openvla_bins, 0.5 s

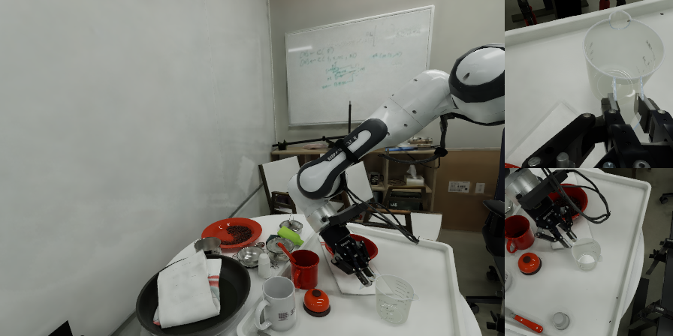R 307 293 646, 50 74 -45, -81 20 -56, 23. Camera 539, -7 -97 -25

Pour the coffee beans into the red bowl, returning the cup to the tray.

128 128 128 127 129 128 182
